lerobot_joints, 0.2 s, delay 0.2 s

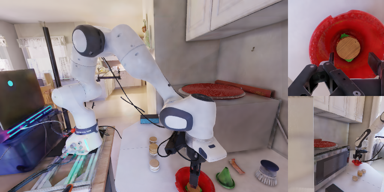R joints -38 31 8 -115 -7 146 9, 523 -301 66, 0 0 -100, 53 85 0, 61. Camera 320 -645 523, 5 96 -28, 100 -6 -5
{"j1.pos": -37.7, "j2.pos": 30.7, "j3.pos": 7.8, "j4.pos": -115.3, "j5.pos": -7.5, "j6.pos": 145.6, "j7.pos": 9.1, "grip.pos": 69}

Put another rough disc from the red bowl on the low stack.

{"j1.pos": -37.8, "j2.pos": 32.4, "j3.pos": 7.8, "j4.pos": -114.8, "j5.pos": -7.9, "j6.pos": 146.7, "j7.pos": 7.5, "grip.pos": 69}
